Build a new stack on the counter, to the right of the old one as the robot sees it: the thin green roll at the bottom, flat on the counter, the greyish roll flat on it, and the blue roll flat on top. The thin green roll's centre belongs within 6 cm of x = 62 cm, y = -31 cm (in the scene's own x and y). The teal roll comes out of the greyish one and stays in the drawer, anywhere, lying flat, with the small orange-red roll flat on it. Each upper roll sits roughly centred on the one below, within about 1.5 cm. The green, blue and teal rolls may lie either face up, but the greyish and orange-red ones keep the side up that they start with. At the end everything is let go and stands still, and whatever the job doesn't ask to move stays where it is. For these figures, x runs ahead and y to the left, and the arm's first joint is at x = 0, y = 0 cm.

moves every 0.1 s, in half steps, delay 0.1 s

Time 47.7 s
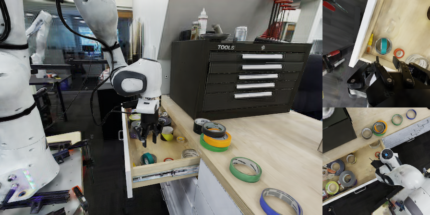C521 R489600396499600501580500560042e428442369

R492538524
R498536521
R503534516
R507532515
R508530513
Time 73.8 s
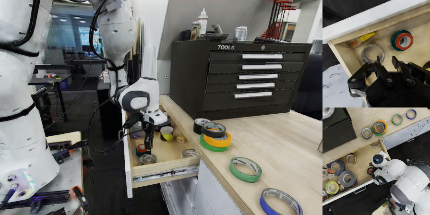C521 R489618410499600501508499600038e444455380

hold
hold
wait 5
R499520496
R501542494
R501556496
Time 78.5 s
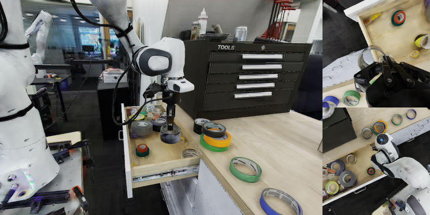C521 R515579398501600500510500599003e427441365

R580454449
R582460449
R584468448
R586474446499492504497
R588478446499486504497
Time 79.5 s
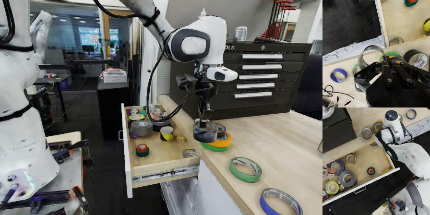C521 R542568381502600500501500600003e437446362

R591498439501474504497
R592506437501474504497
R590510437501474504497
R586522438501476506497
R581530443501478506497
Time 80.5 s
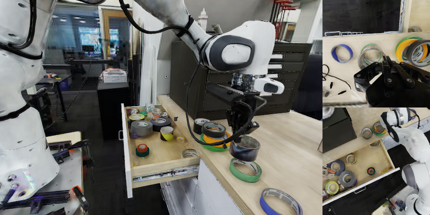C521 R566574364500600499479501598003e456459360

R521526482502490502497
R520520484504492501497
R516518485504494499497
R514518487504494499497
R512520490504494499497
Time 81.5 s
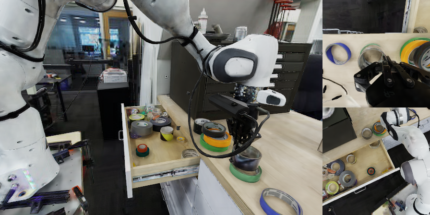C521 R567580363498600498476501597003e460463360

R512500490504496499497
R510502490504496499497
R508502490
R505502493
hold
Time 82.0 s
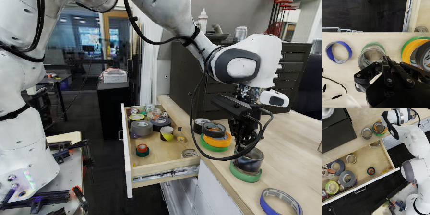C521 R568580361499600500475500597003e460464359

hold
R499500504
hold
hold
hold
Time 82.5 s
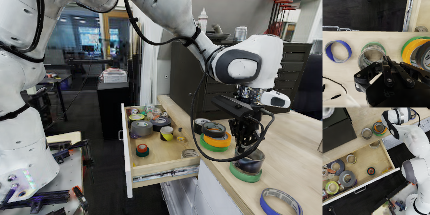C521 R568581362499600500474499597003e461464359

hold
R498504498
R498510498
R498510498
R500508500
R500504500500500498525
R502502500500500498525
R502500500500500498524
R500502500500500498515
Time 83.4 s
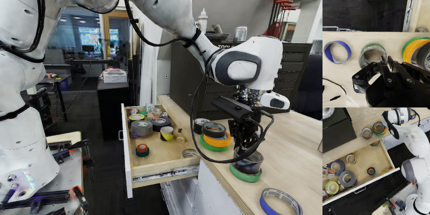C521 R568582362499600500474499597022e461464359

R500502500500500498506
hold
R496502499
R496502499
R496502499
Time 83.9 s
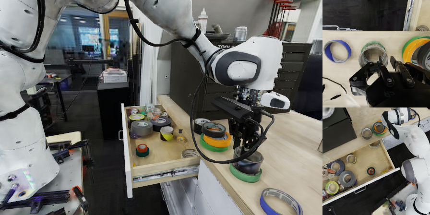C521 R569582362500600500474500597028e461464359

hold
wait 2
R498466500
R498438500
R501414486500500502510
R501400469500500502510
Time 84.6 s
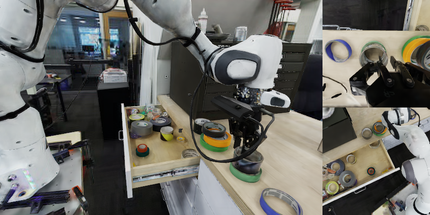C521 R569578362501600500474500597029e460463358

R504410444499500504509
R507428428
R511452413
R514470406
R515486404
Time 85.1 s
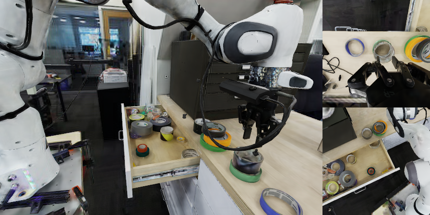C521 R571566351501600499474501597038e457460356

R520496405
R524510408
R528520408
R529530410
R529536412
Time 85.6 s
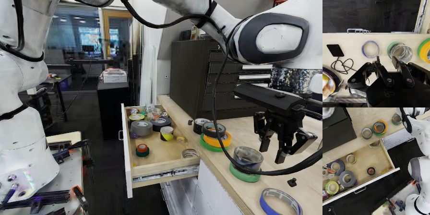C521 R574566331501600499475501597038e460463349

R529542414
R528546418
R524536443
R522538453
R520538462
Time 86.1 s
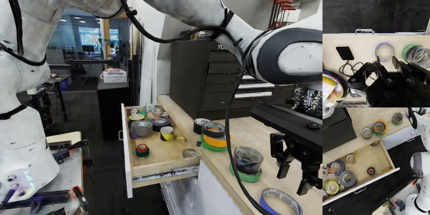C521 R577574318500600499475501597038e465470344

R518536464
R515530469
R514530475
R513528481
R512526486
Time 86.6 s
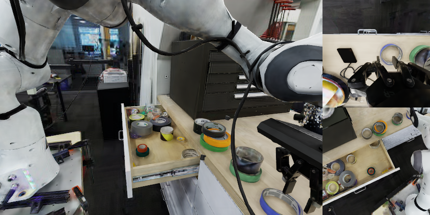C521 R578579313499600499474500597038e468474342

R512524488
R512522488
R512522488
R512522488
R512518490
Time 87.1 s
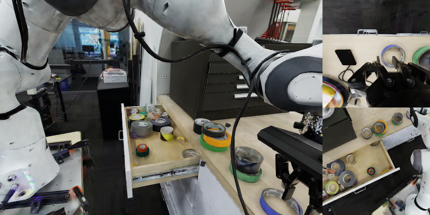C521 R578583313499600499474500597038e469477342

R512514490
R513508492
R513504492
R511504492
R511504492
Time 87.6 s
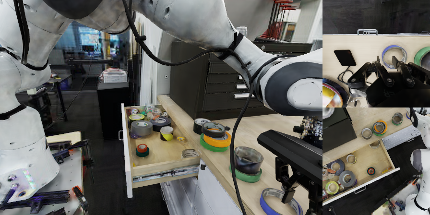C521 R578584312499600499474500597038e469478341

R509504492
R506504497
hold
R499500504
R497498505
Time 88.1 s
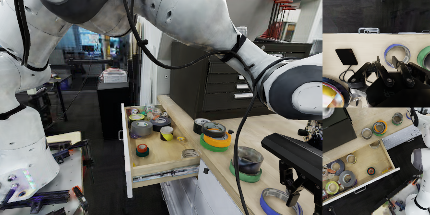C521 R580585311500600500474500597038e470479341

R494496503
R494496501
R496498501
R496498501
hold
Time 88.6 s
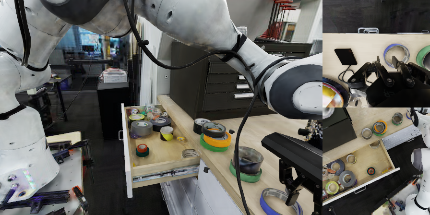C521 R580585311499600500474500597038e470480340

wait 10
R498516500
R498534500
R498550500
R502562498
R505552495
R509538494
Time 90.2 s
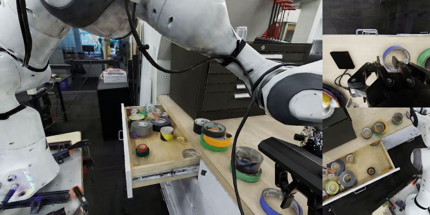C521 R578590312497600501474499597038e471481340

R511522496
R513512496
R513510496499500494462
R509510496499500496462
R506510497500500498464
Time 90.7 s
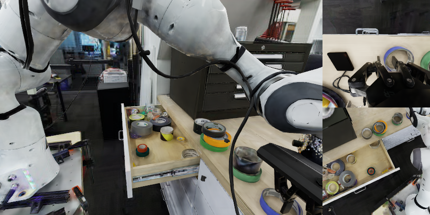C521 R579592311499600500474500597026e471482340

R504508499500500498474
R502504500500500500483
R502500502500500500492
R500500500500500500494
R500500500500500500494
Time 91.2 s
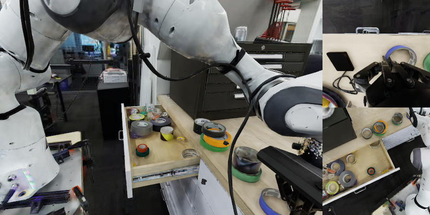C521 R579593311499600500474500597006e472482340

R500500500500500500494
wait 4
R500470502
R501442504
R498414511
R491394518
R483386529
R476386539
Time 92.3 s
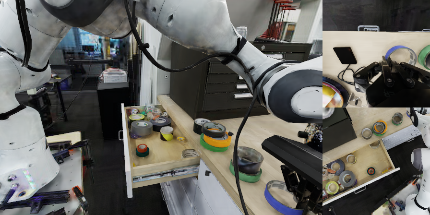C521 R581582312502600500474500596006e470479341

R471396552
R466406559499502506494
R460420572499504506494
R455432579499504506494
R453452588497506507494
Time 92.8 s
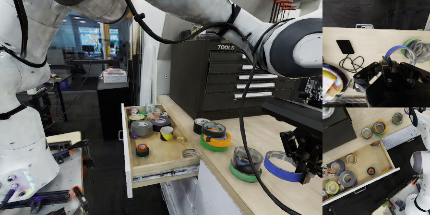C521 R581566323502600502472499596006e465471345

R449468592497506507494
R450494586495506507494
R452510574495504505494
R460518552494504503494
R467524530492504503494
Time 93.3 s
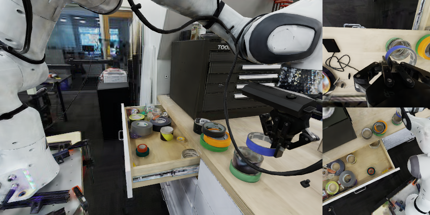C521 R577566340500600503472497596006e462466350

R472524515492506501494
R477520506492506501494
R480516504492504501494
R484514503492504501494
R486512502492504499494
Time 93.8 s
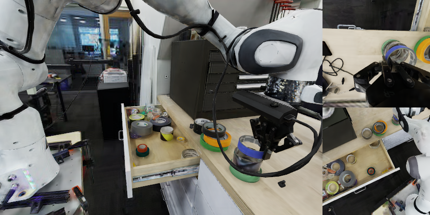C521 R575571343499600503472497596006e462466352

R490512502492504499494
R490512500492504499494
R491514497492504501494
R493508495492504501494
R495504495494504501494
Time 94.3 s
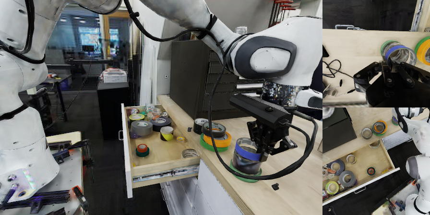C521 R574574344499600503472497596006e462466352

R495500495494504499494
R495498495494504499494
R495498495494504499494
R493498495494504501494
R493498495494504501494
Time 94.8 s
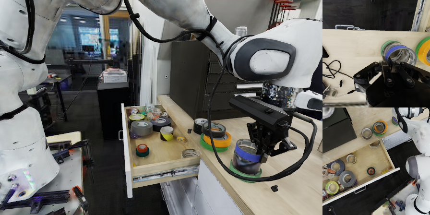C521 R574575343499600502473498596006e462466352

R493496497
R496496499
R496494499
R496494499
R496494499
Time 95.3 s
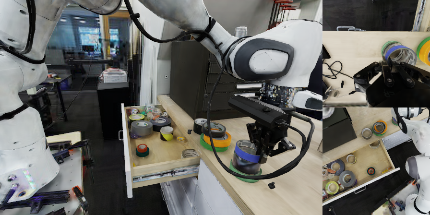C521 R574575343499600500474499597006e462466352

R496496499
hold
hold
hold
hold
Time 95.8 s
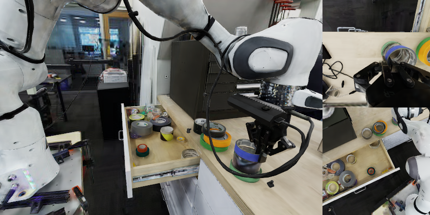C521 R573574343499600500475499597006e462465352

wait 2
R502506500
R502510500
R502510500
R504508499
R504508499500498500522
R504506499500498500522
R504506499500498500522
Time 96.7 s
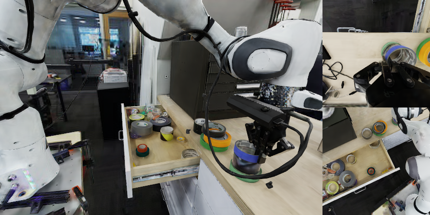C521 R573575343499600500475500597010e462465352

R504506499500498500513
R504506499
R504506499
R504506499
R504506499
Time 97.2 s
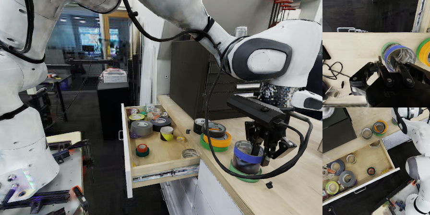C521 R573575343499600500475500597028e462465352

R504504499
R504500499
R504498501
R504498501
R504470501
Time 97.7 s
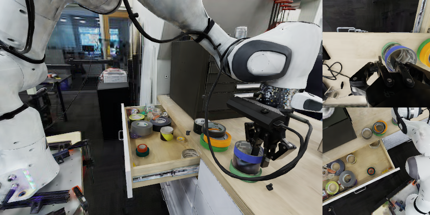C521 R573576343499600500474500597028e462465352

R504444499
R500420500500500500540
R492402499500502502540
R486408500501502504540
R482420499501502504540
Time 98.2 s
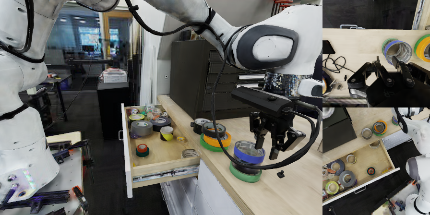C521 R576567343501600500473500596044e461464352

R482448499501502504535
R482472499501502506526
R482488499501502506518
R482494499499502506509
R484494501
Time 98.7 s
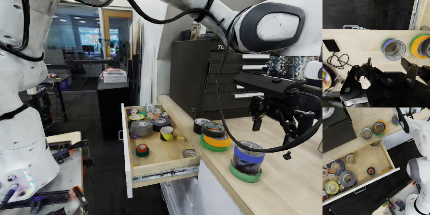C521 R575559343501600500474500596083e459461352

R484494501
R488492500
R492492499
R494492501
R496494501
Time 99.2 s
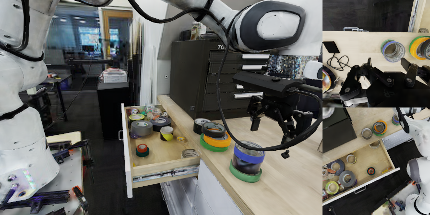C521 R574559343499600500474500596083e458461352

R498498502
hold
hold
hold
hold
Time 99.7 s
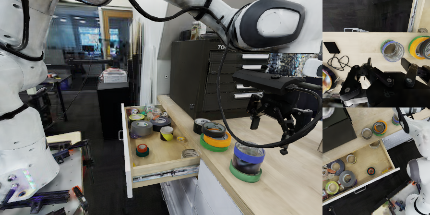C521 R573558343499600500474500597083e458461353

hold
hold
hold
hold
hold
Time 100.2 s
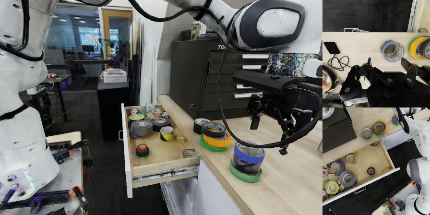C521 R573558343499600500474500597083e458461353

hold
hold
hold
hold
hold
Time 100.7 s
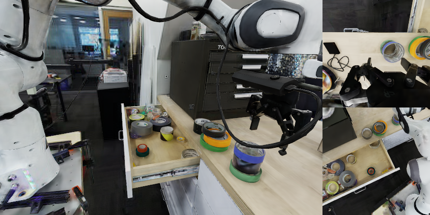C521 R573559343499600500474500597083e458461353

hold
hold
hold
hold
hold
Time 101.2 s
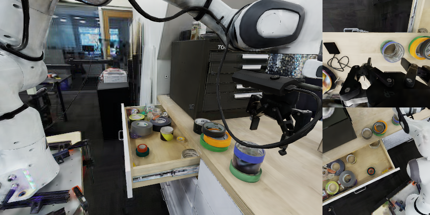C521 R573559343499600500474500597083e458461353

done
